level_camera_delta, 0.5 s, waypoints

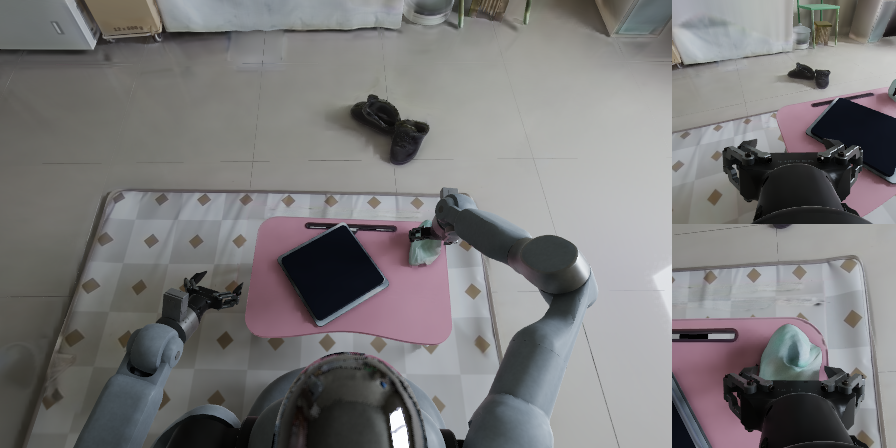R 276 1229 637, -7 97 21, 100 9 -5, 101. L -295 1064 454, 25 59 77, 95 0 -31, 102. Camera 1241, -1 87 50, 100 1 0

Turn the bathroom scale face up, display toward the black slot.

R503420488500500500501
